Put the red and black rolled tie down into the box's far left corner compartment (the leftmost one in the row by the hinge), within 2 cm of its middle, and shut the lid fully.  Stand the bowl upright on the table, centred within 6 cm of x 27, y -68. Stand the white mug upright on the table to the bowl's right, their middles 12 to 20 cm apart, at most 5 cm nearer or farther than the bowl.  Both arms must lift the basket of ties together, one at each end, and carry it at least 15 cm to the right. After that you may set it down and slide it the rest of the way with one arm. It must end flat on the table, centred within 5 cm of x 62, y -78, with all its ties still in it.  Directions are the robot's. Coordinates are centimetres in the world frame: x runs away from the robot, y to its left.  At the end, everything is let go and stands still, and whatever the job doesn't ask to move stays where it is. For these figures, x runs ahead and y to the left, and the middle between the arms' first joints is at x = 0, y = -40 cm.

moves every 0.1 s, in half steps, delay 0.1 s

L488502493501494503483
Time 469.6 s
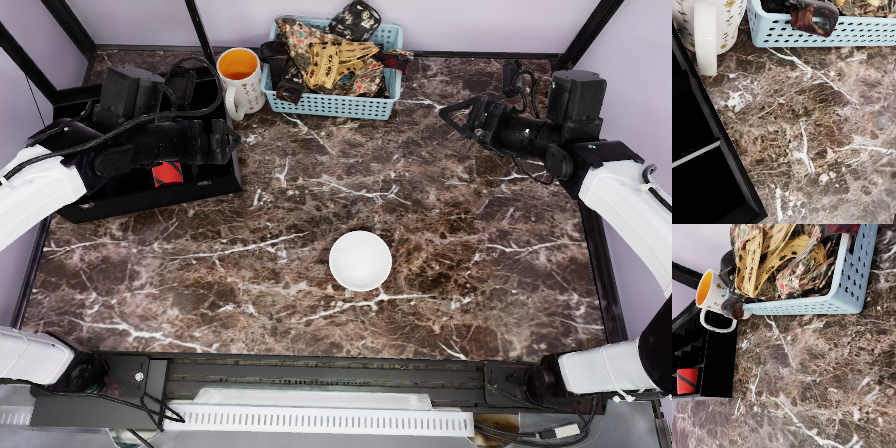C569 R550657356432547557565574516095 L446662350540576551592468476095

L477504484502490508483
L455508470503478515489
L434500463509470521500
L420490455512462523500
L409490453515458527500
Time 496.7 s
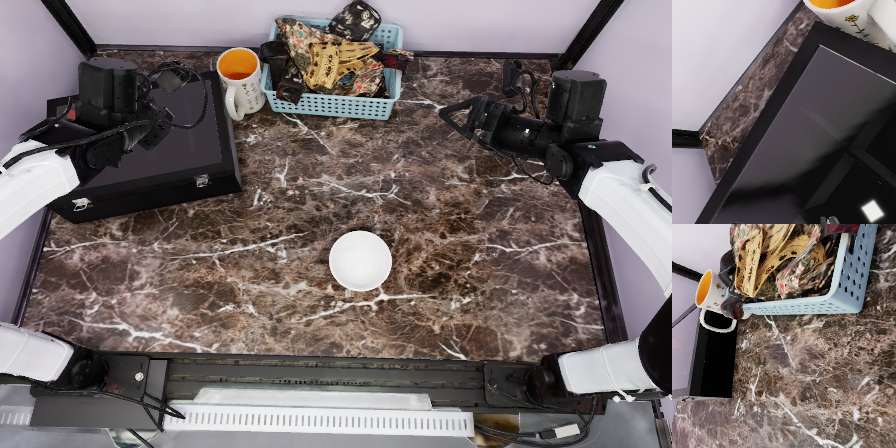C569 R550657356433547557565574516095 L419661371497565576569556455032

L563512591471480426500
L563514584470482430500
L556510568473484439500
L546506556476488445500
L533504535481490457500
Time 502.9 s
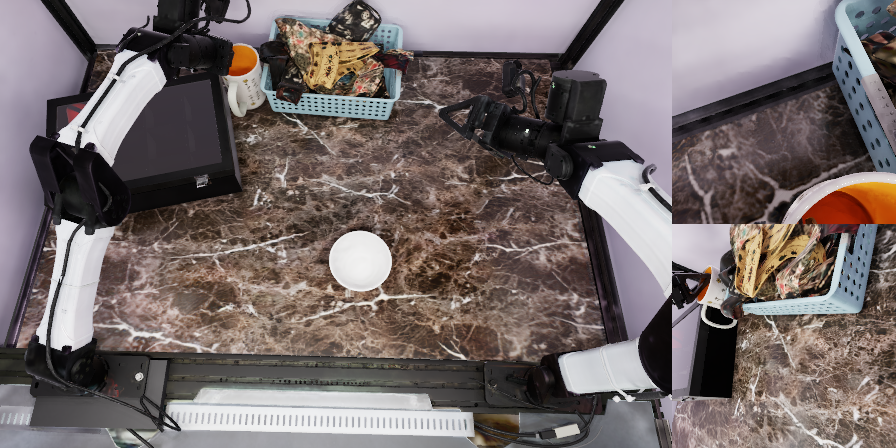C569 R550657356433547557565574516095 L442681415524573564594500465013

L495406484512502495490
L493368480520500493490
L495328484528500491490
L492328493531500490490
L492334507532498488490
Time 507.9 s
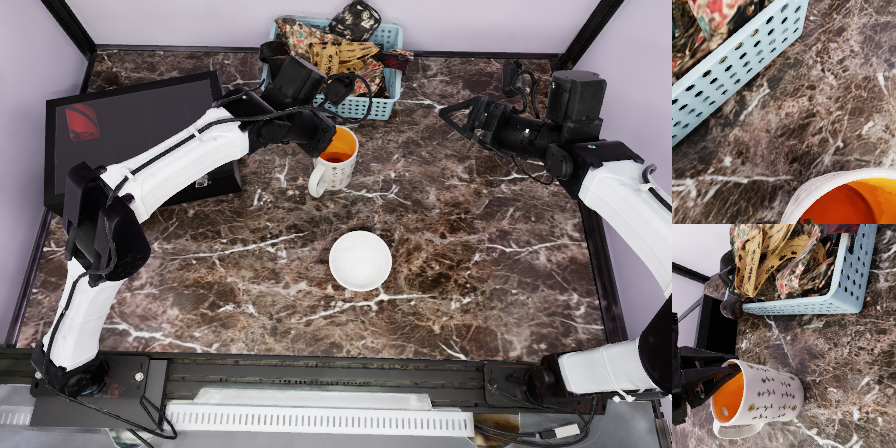C569 R550657356433547557565574516095 L496680366542580542569502427012

L519492499503504490490
L517498498502504492490
L517502498502504492490
L514502496499504493490
L512500495498502495490
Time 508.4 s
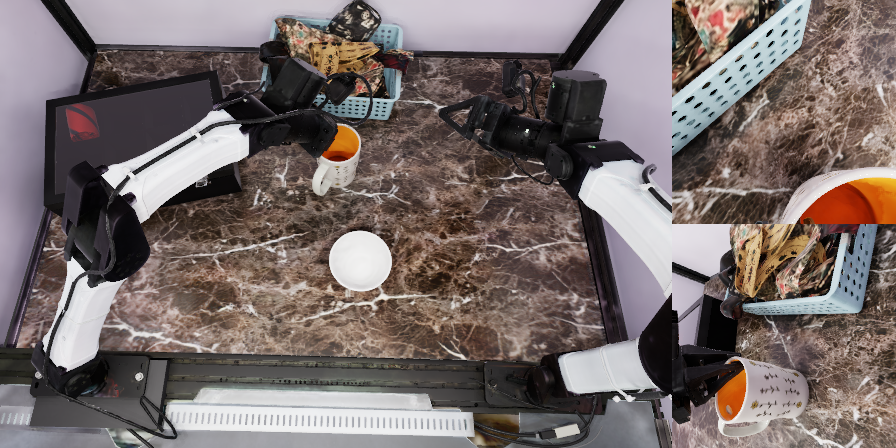C569 R550657356433547557565574516095 L497681366544578544569502428011

L512500495
L513500493
L512500495
L512500495
L512500495
L512500495
L512500495
L512500495
L511500497
L509500496
L509500496
L508500498
L505500498
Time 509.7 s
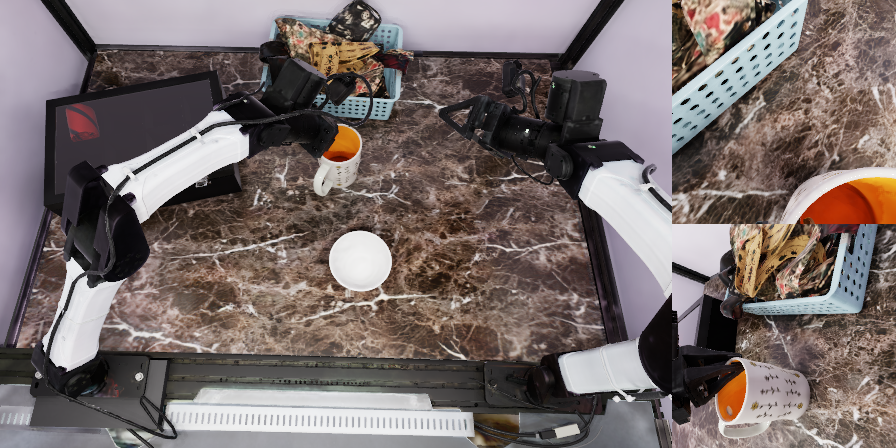C569 R550657356433547557565574516095 L498681366545578543569500427011

hold
hold
hold
hold
R493502501500496496460 L499500502502500501521
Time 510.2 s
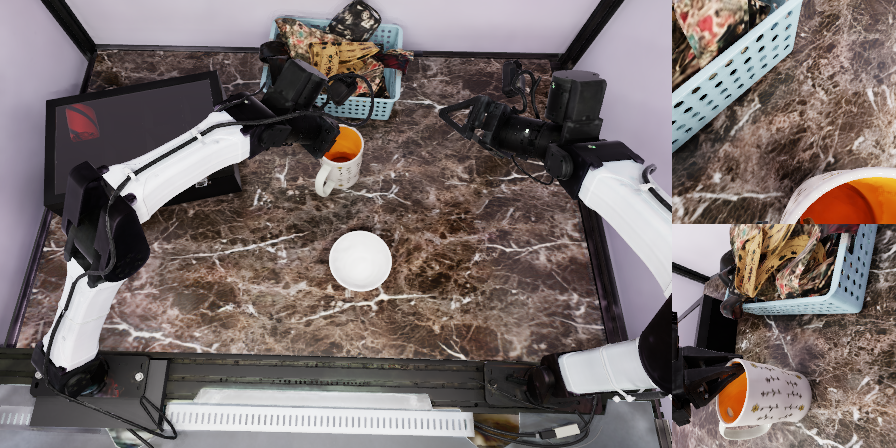C569 R550657356433547557565574516095 L499681366546578543568499427011

R487502499500494488460 L499500502502500501521
R470504499501486478460 L496486500502500501518
R458504501501480466475 L486474501
R442506502501474457481 L475448500502496505500
R437514497500470452493 L469418498502496505500
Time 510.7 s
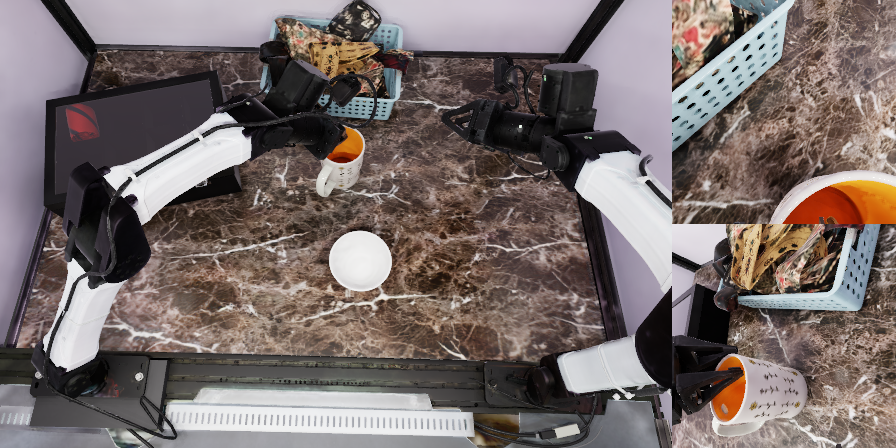C569 R546657357434553553570568520036 L501680365549577542567498426031

R440522492498470446500 L438410513501482498500
R444528489498470442500 L405408529502468492500
R445528487498468439500 L366426546501452482500
R446528486496468438500 L334432570504438477500
R451528486496468438500 L323436590508428470500
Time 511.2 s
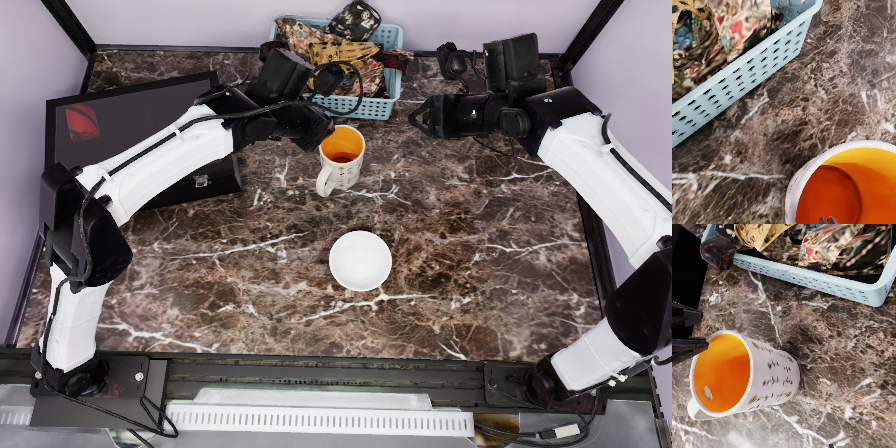C569 R532657358442570542581545537033 L491673366546577544575493434031

R454530483496470438500 L326436597511424467500
R461530480495470440500 L340440591513426468500
R462528481497472441500 L347442584514428471500
R470524481496474445500 L366442571514436476500
R475524479495476449500 L376442561512444479500
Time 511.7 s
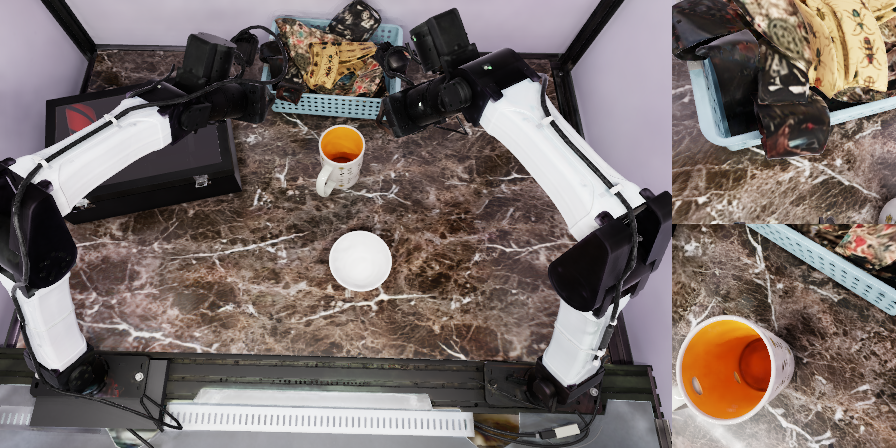C569 R519660358459585533582519553033 L463671380538570560592477468031

R487522479495480456500 L400444547512454484500
R496520479494484462500 L416448535511462488500
R509518480493490471500 L437454522510472494500
R513510482495494481500 L452458512509480500500
R513508485496496486500 L458460509510484503500
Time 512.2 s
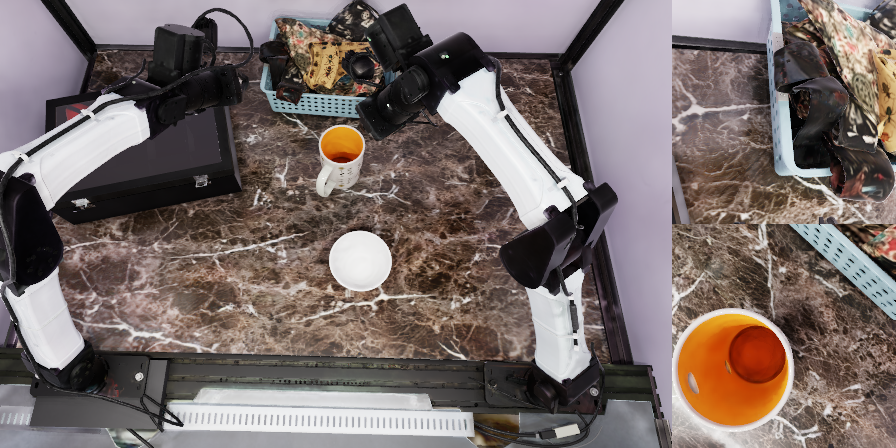C569 R514662357472592529579505562033 L452669387533566568594467487031

R510504487497498489500 L459460507509486505500
R506504490498498492500 L459460507510486506500
R505502491499498493500 L460462505510488506500
R501502494 L463464504509488505500
R498502495 L472476505507492504500
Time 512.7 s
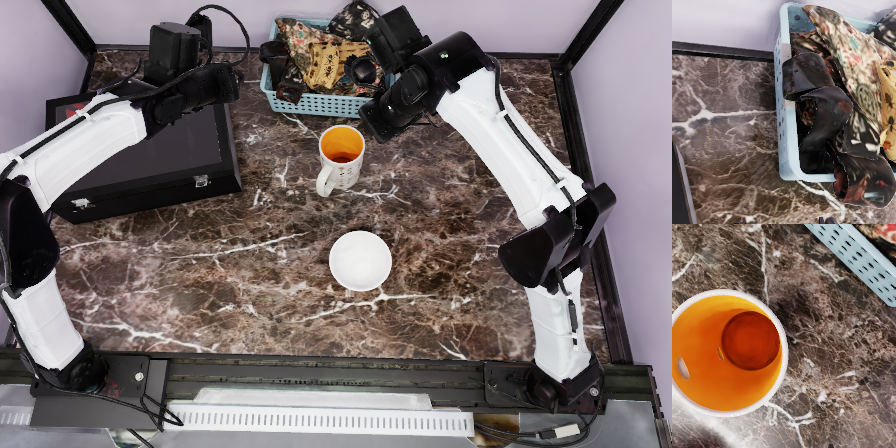C569 R516662356476593527579502562033 L450666388530564570594468489031

R498502496 L484492505502496504500
L495508502
L503514499
L504514498
L504514498
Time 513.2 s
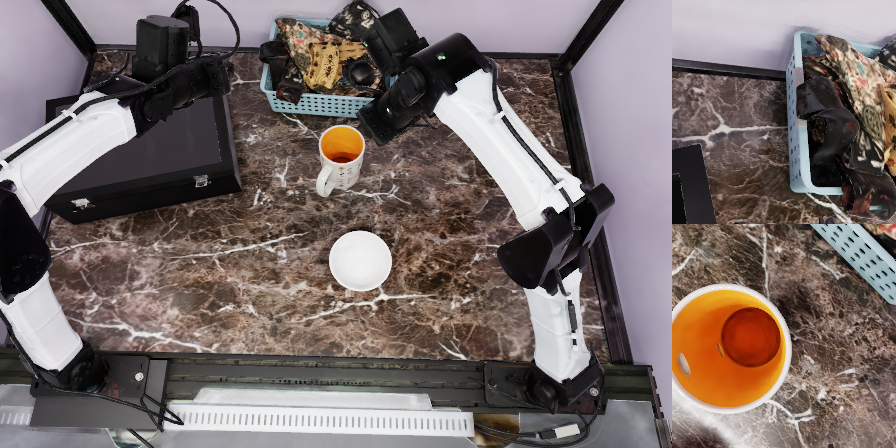C569 R515663355477593527578501563033 L447662389527562574595469492031

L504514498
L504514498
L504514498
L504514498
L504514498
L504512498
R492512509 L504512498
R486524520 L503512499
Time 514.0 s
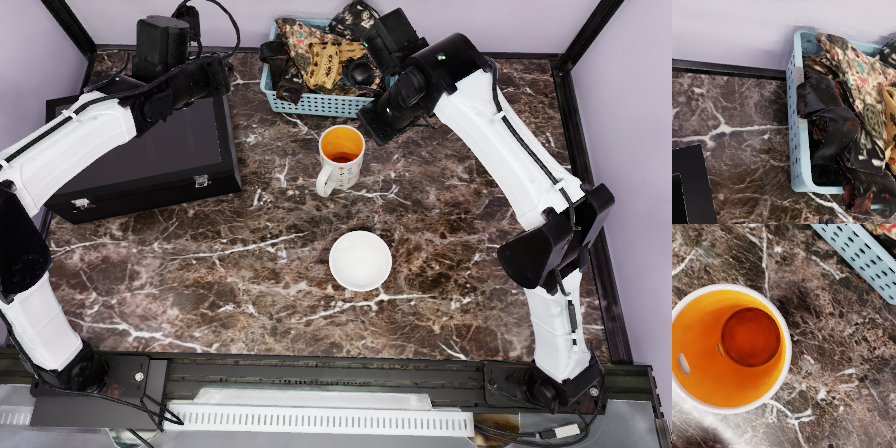C569 R515663355477593527578501563033 L447662388527562573595470491031

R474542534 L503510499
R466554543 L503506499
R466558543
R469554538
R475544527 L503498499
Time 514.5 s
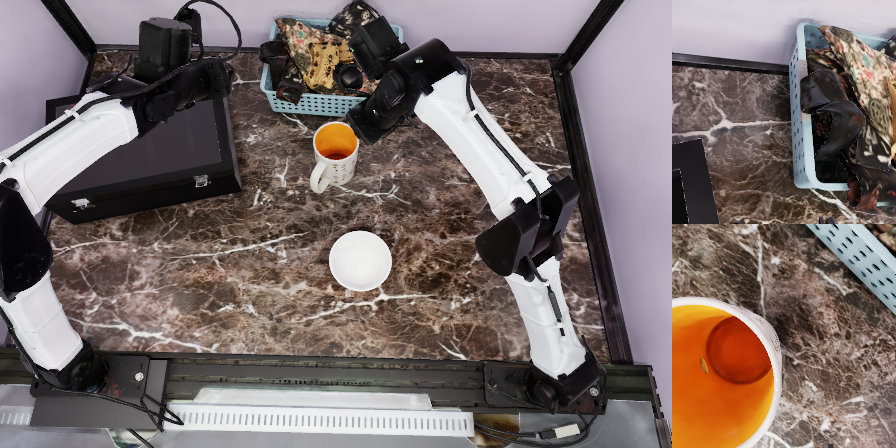C569 R511673361478594526578501563033 L447664388526564572595470492031

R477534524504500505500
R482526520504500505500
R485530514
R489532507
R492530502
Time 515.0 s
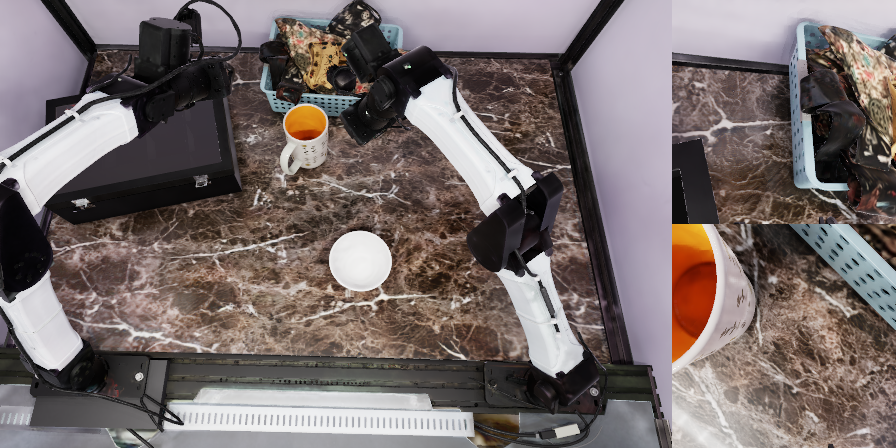C569 R509678365477593528578501563033 L447664388526564572595470492031

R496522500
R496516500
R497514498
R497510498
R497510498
